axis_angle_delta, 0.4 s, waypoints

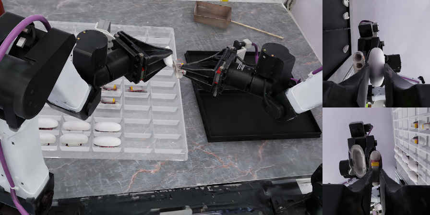R 294 -28 152, 54 83 -13, -14 -6 -99, 12. L 304 30 180, 58 -81 -3, 3 -1 100, 22. Camera -266 190 713, 61 -20 -77, -12 -98 16

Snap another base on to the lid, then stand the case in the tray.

right position: 0.5 0.0 2.9; rotation: 0.39 -0.89 -0.22 7.5; gripper: 0.0
left position: -0.3 -0.2 0.1; rotation: -0.45 -0.55 0.71 1.2; gripper: 0.0
